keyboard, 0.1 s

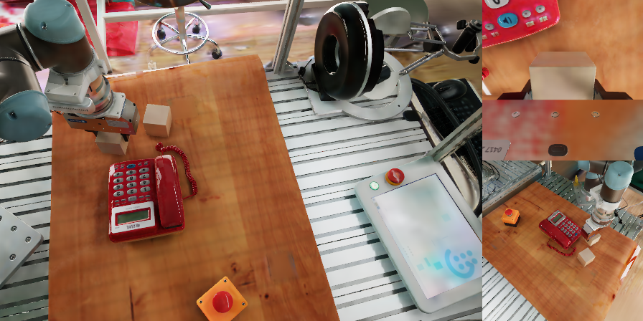R -257 767 440, 0 100 0, -100 0 8, 59. Camera 817, 7 89 45, 100 -8 0

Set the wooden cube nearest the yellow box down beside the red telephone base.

> x41
